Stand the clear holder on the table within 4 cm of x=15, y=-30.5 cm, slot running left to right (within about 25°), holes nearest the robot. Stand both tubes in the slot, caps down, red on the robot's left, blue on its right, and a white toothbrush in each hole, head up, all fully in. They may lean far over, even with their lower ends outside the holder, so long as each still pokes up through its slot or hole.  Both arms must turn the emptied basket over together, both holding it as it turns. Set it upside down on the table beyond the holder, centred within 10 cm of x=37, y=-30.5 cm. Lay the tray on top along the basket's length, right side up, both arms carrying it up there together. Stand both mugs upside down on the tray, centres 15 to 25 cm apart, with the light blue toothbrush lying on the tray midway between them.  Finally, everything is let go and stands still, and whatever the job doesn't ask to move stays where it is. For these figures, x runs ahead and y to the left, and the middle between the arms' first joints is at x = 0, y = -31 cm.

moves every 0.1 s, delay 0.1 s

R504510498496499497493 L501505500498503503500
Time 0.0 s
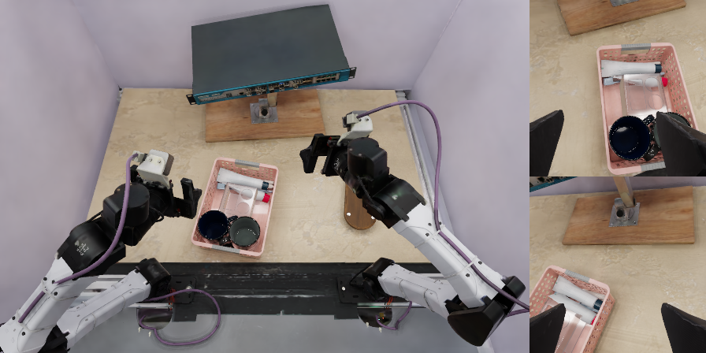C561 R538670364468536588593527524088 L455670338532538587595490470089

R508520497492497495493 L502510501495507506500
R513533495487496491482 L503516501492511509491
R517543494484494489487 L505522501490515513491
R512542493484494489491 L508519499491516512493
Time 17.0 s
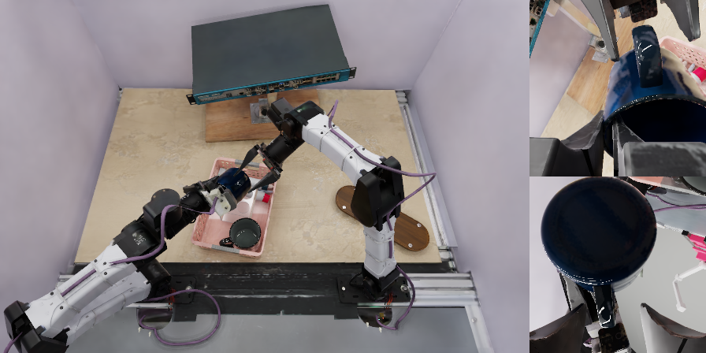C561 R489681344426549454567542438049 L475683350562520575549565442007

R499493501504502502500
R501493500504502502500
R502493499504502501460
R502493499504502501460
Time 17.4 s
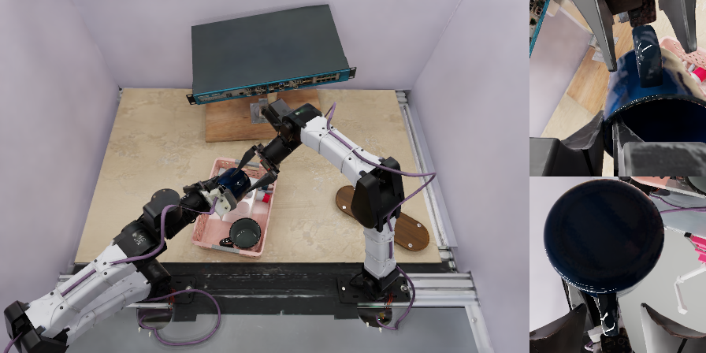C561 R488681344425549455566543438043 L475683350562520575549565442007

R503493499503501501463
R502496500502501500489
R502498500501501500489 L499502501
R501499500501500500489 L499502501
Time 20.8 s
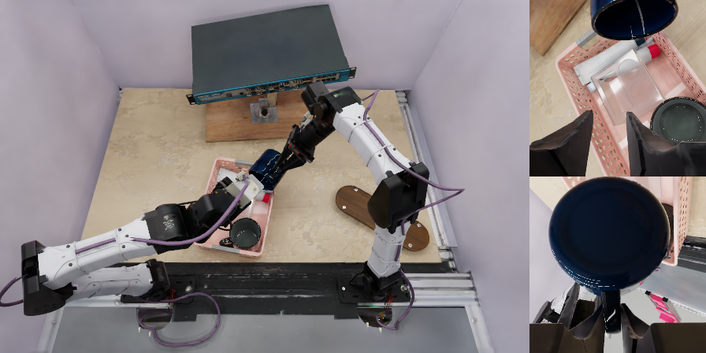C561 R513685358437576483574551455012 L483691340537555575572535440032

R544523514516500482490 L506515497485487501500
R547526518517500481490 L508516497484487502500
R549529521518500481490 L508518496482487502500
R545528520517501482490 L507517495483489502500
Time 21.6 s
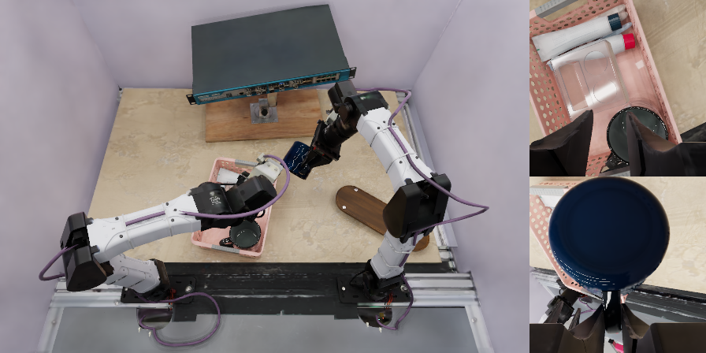C561 R534693366455589506584545469012 L495698341522574564585517451032

R550527528521502480490 L505519493481487503500
R547526527520502481490 L505517494482488503500
R549525529521502480490 L505518494481488503500
R550525531522502480490 L504519493480488504500
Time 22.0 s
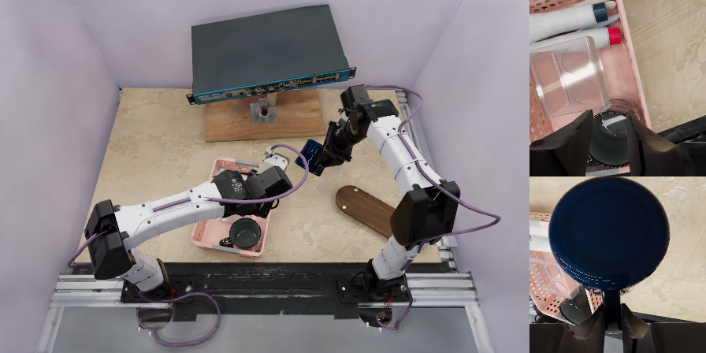C561 R544698370464591519588540475012 L500702341516582554591509459032

R548524530521502481490 L503517493481489504500
R551524531522503480490 L504518492480488504500
R552523534524503480490 L503518490480488504500
R549521533523503480490 L502516491481488504500
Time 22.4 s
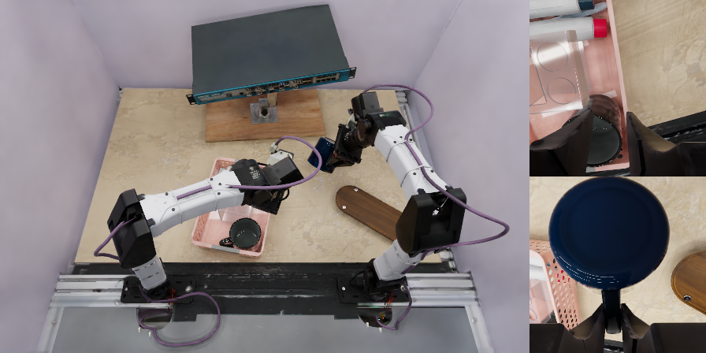C561 R554705375473591532592534481012 L506706342512590543595503468032

R551521534524504480490 L500515490483490504500
R552520537525504480490 L497513490484491504500
R551518536524505480490 L495510490486493504500
R553517537525505480490 L492507491489495504500
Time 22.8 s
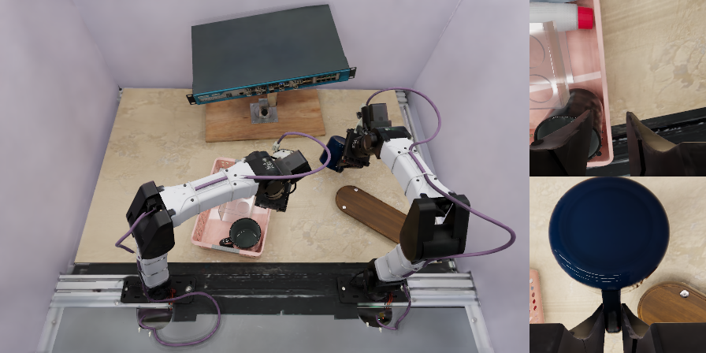C561 R564712379481587545595528487012 L510709342509594532597498477032

R553515539526505479490 L489505492492497505500
R552513537526505480490 L488504492494499505500
R551510537526506480490 L488503493495499505500
R549506536525506481490 L488504494495500506500
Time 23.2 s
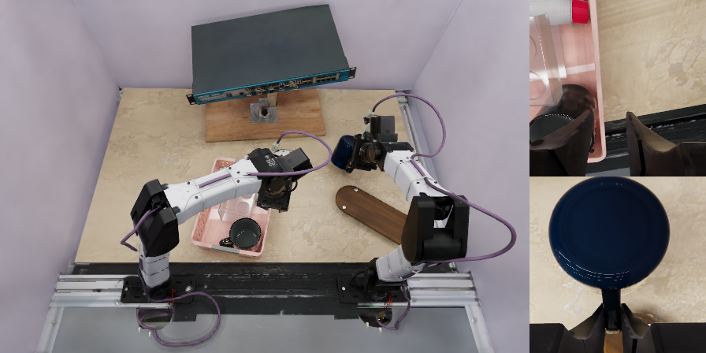C561 R574720384489582556598520491012 L511710341509596528598496480032

R545503535524506483490 L489504495496500505500
R542501532522507484490 L492503497497500504500
R537500528519507486490 L495502498
R533501524517507487490 L497501499
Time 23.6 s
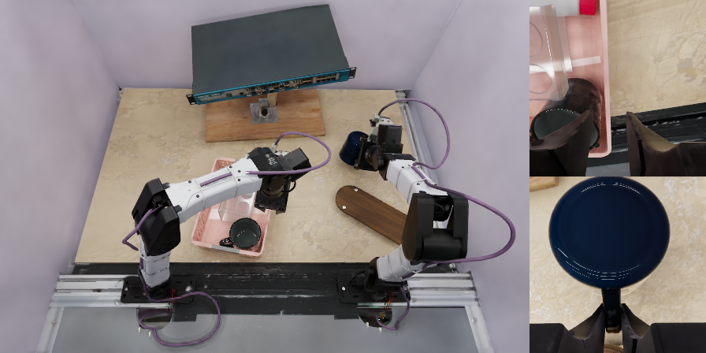C561 R582723389494573568599513494012 L508711340505597525598499481032

R531503521514508488490
R529505518512508488490
R529505517511508489490
R529504515511508489490
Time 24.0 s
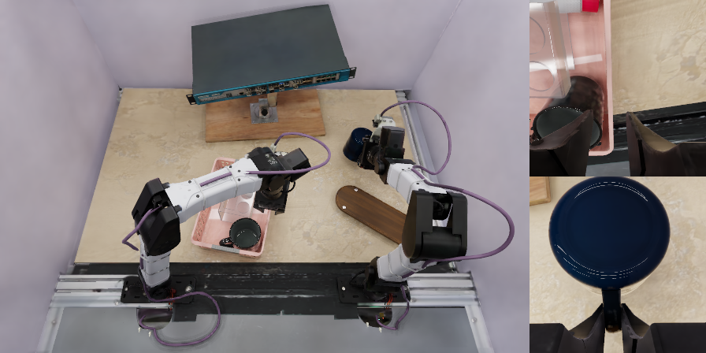C561 R585724392496568573599510496012 L508711340505597524598500481032

R529504515511509490490
R528503514510509490490
R525502512509509491490
R522500511508509492490
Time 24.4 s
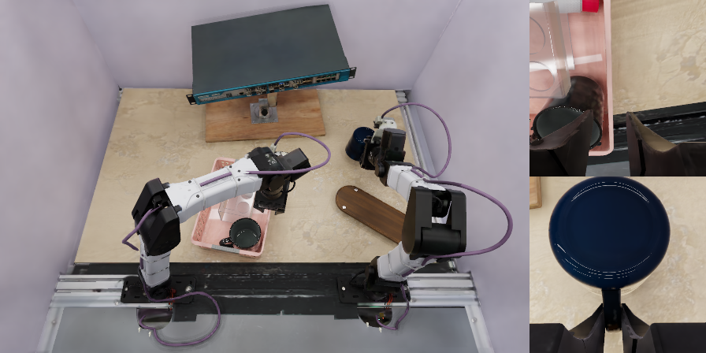C561 R588726394498565576600507496012 L508711340505597524598500481032

R521499509507509492490
R521500508507509492490
R521500508506509493490
R520499507506509493490
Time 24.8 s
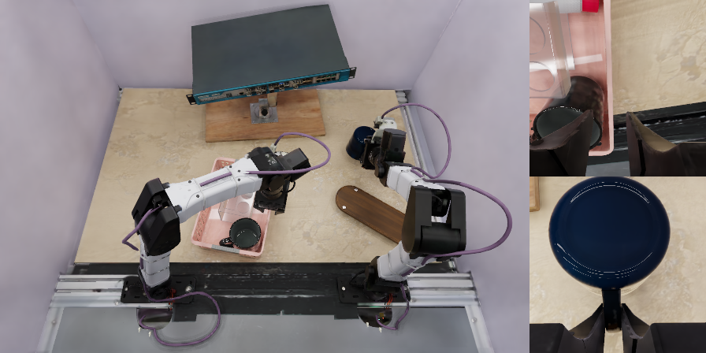C561 R588726394499564577600506496012 L508711340505597524598500481032

R517496508506508494490
R514491509507506495490
R509489510506504496490
R506491508505502498490
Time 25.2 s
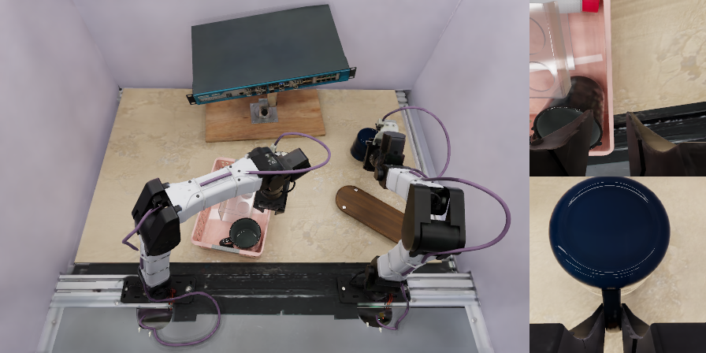C561 R592728395506562578600502490012 L508711340505597524598500481032

R503494505503501499490
R500497502
hold
hold
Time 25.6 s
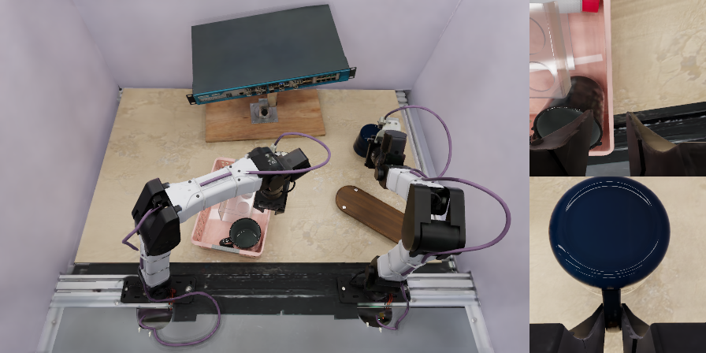C561 R593726396509559580599501489012 L508711340505597524598500481032

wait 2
R499509500 L500510502
R499517500 L500520505
R499524499 L500530508
R498528498 L502534510500499500500
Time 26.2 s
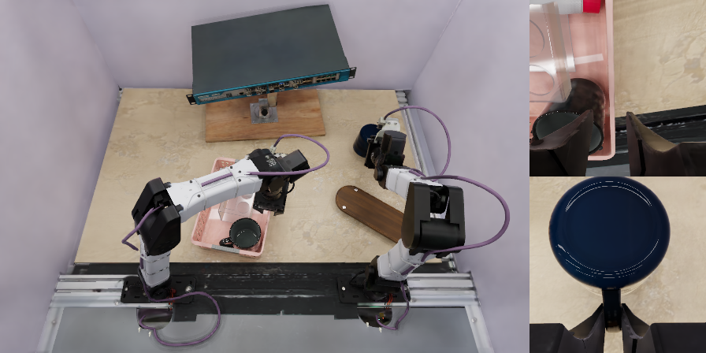C561 R593728397509559580599501489012 L507714340504597524598501481032

R498519498 L505532511
R499507502 L507529511
R499503500 L507525510502500497500
R498503499 L507523509502500497500
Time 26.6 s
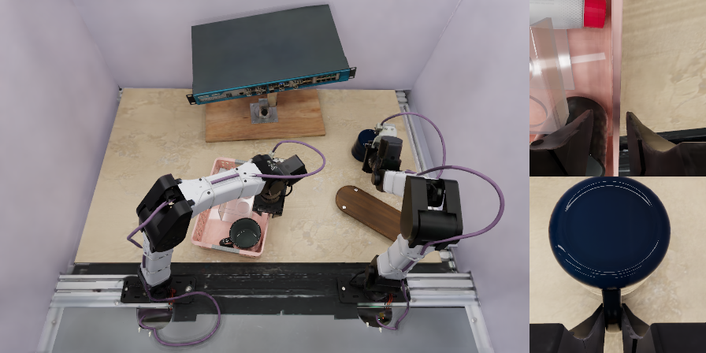C561 R593733396509560580599501489012 L506724343502597523598502482032

R498503499 L506515506502500497500
R498503498 L506508505
R498503498499500500531 L505502503501501498468
R498502499499500500531 L503500502501501499468
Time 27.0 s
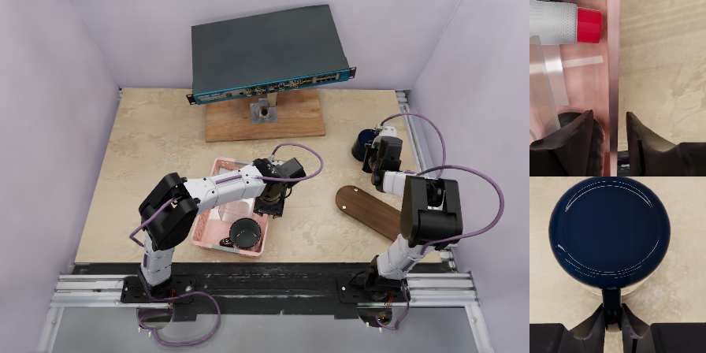C561 R593733396509559580599501489013 L507729344503597524598501482027

R498502499499500500528 L502500501500501500479
R499509493495500501500 L501501500500499500494
R499511491494500501500 L501501499499499499494
R499511491494500501500 L501500499499499499494
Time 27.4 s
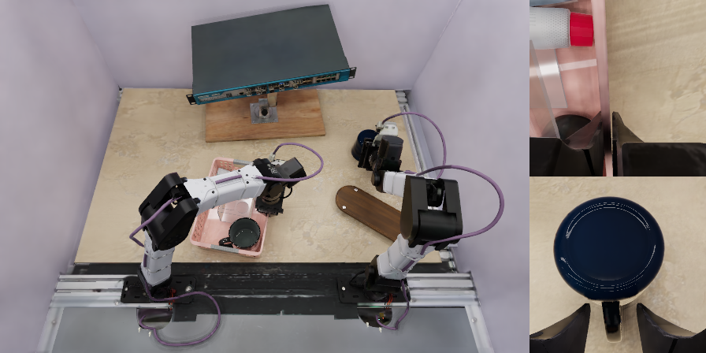C561 R594731398509555583599501489042 L507729345504597525598501481006

R498511492494500501500
R499509493495500501500
R499507495496500500500
R499497491
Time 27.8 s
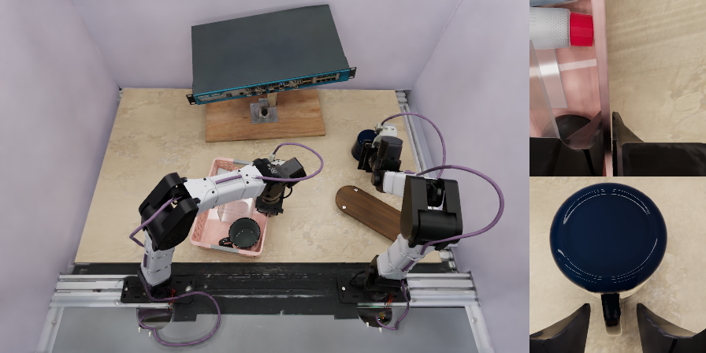C561 R594733397509558581599501489042 L507729345504597525598501481006

R498489486
R499479480 L500500500500504500494
R498470475 L500500500500509500494
R498471475 L500501500500516500494
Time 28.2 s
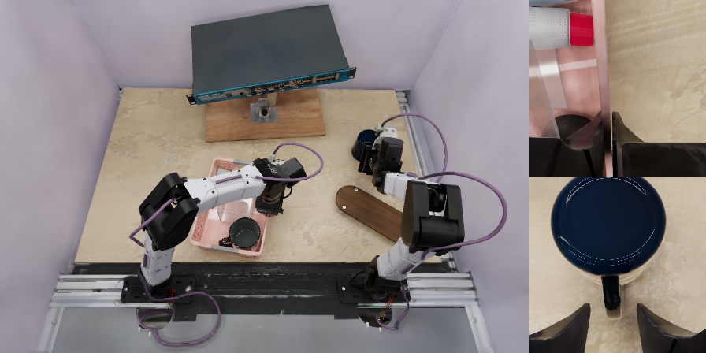C561 R593731393509560579599501489042 L507729345504597525598501481006

R498477476 L499501500500523500494
R499491482 L499500500500530500495
R499500487 L500500501500534499494
R500505492 L502500501500538498494
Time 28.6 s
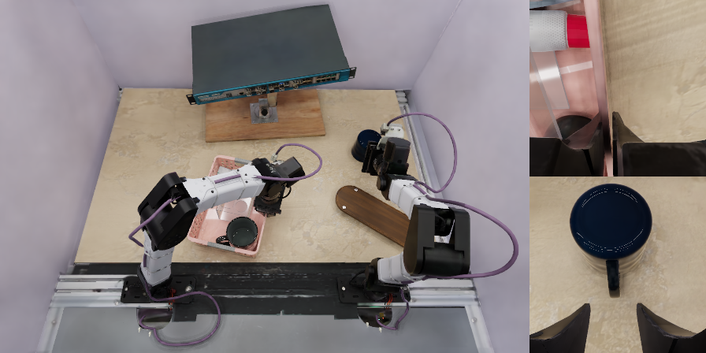C561 R592722388509558581599501489042 L506729345505597523596502471006

R500504494 L504500500501539497494
R500502496 L506500499501540497494
R500501497 L506500498500541497494
R501500497 L507499498500541497494
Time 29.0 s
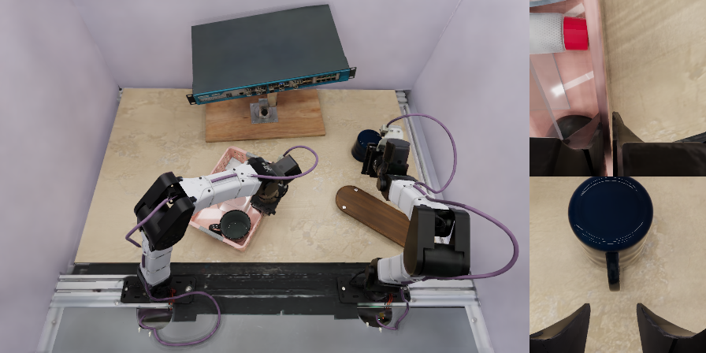C561 R592724387509560579599501489042 L505729346510597521586503449006

R501497499 L508499498500541497494
R501496501 L508499497500541496495
R500496501 L508499496499541496495
R501498501 L509498496498541496495
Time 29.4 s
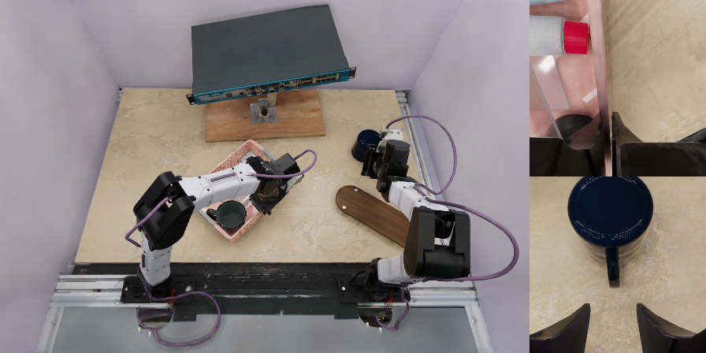C561 R592724386509560579599501489042 L504730347514597518569504428006

L509498495498542495495
L509498494498542495495
L510498493497542495495
L511498492497542495495
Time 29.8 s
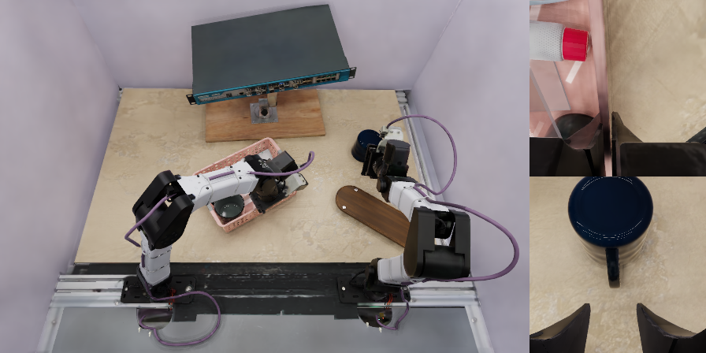C561 R592724386509560580599501489042 L503730348517598514547504412005

L511498492497541495495
L511498491496541495495
L511498491496541496495
L511498490495537496495
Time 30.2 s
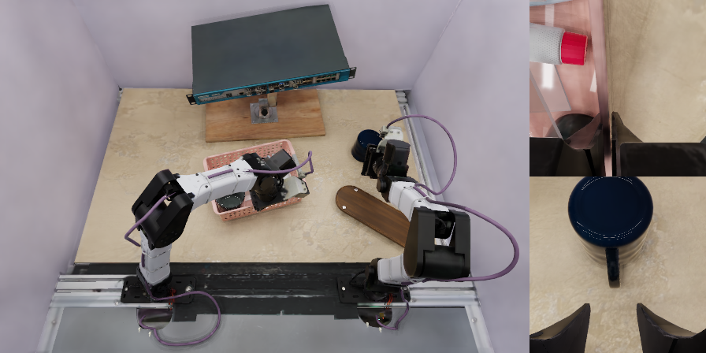C561 R592724386509560580599501489042 L502730349520598509522504403005

L512498490495533496495
L512498489495526496495
L511498488495520496495
L511498487495516496495
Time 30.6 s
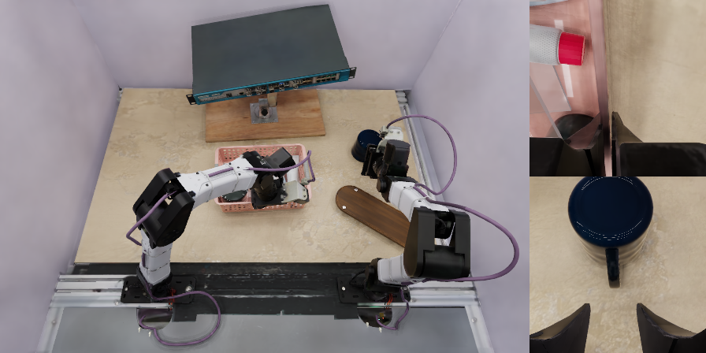C561 R592724386509560580599500489042 L503730350521598505503504400005

L511498487495514496495
L511498487495513496529
L511498487495512496529
L510497488495510497525
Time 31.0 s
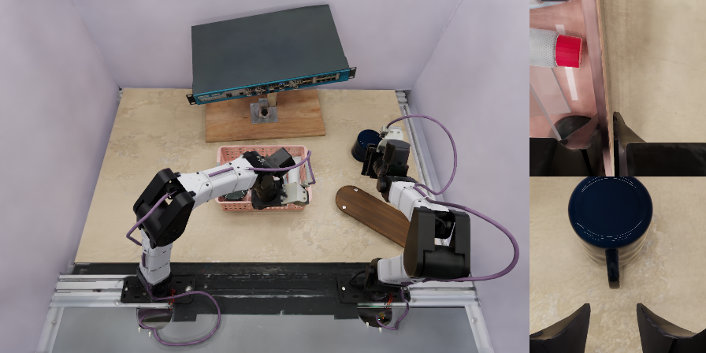C561 R592723386509560580599500489042 L504730349523597501496502400020

L506495495499505499500
L502495501
L500497501
L498499501
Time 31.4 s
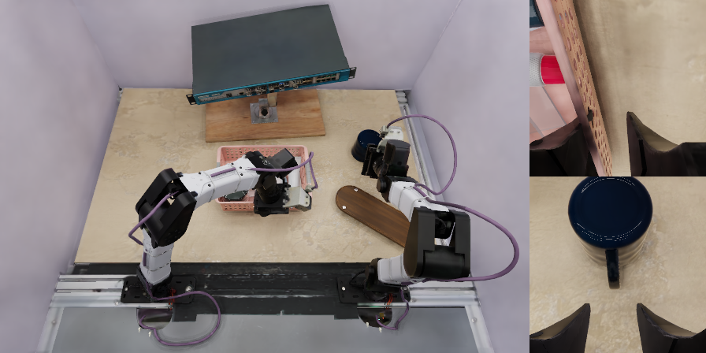C561 R592723386509560580599500488042 L506730347526597496488499401033

L498499501
L498499501
L494485502
L491472502
R491497499499497500500 L485459503500496500500
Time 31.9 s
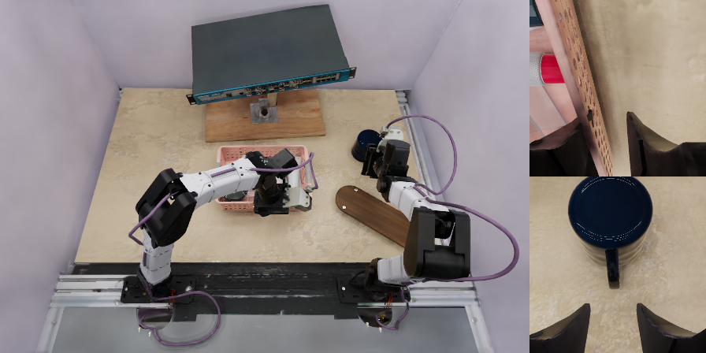C561 R592723386509560580599500489042 L506729347525597496488499401033

R482495498498493499500 L480451504500494498500
R478493497497492499500 L478450505501493497500
R466490495495487498500 L474461505499488496500
R460488494493485497500 L473474505498484496500
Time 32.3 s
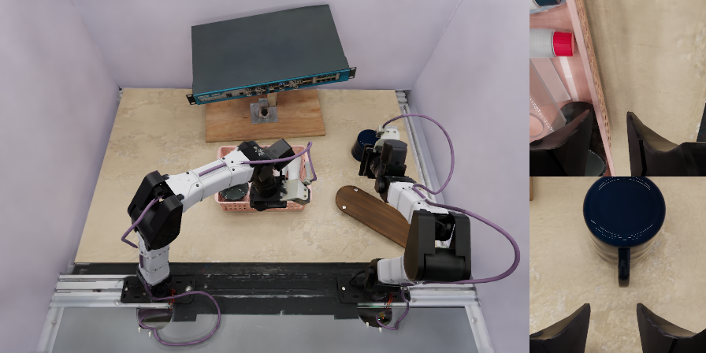C561 R589723385506560580600499493042 L503717347525597497491499400033

R458485496493484497500 L474485504496482496500
R456482497494483496500 L474491504496480496500
R457483495493483496500 L473494502495479495500
R459486493493484496500 L475496502495480495500
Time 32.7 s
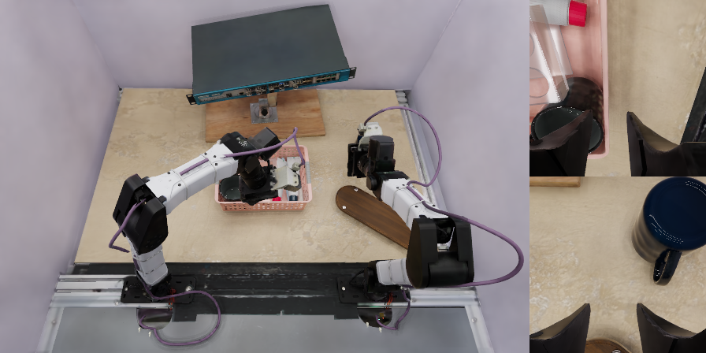C561 R576720384495564577599496510042 L496712349529596499505497400033

R458487492492483496500 L476494503496480494500
R457487492492483496500 L477493505497479493500
R460489492492484496500 L479495504497480493500
R458492492491483496500 L479494506497479493505
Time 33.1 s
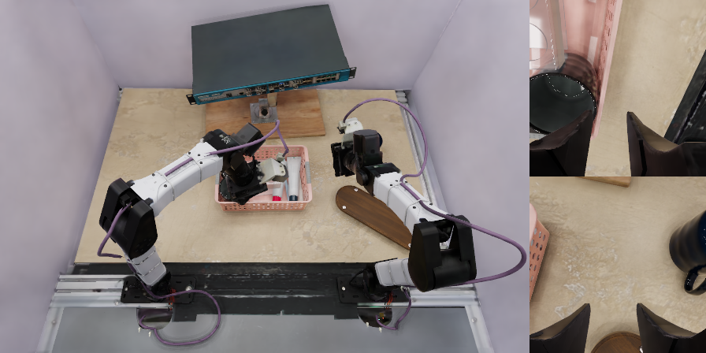C561 R563715383484568572596493527042 L488710349531595500523492403033

R457497491489483495500 L480494507498479493505
R459500491489484495500 L482495507498481493500
R456499490489483495500 L481495506498480493500
R456499489489482495500 L480495507498479492500
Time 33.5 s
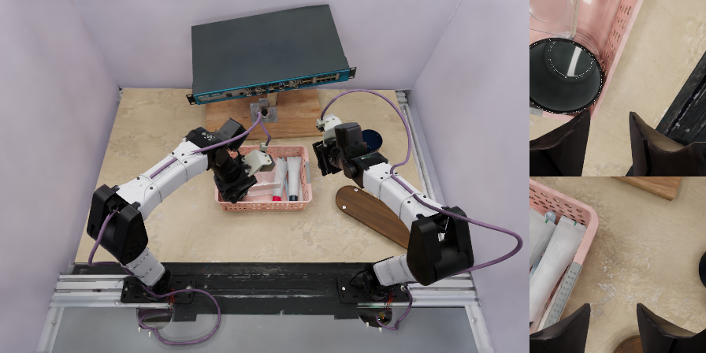C561 R550713381476572565590491543042 L482709350535594503540488409038

R459499490490483496500 L481495506498480493500
R457499489490482496500 L480495507498480493500
R456501487489482495500 L481495507498480492500
R457501487489482496500 L482496506498481493500
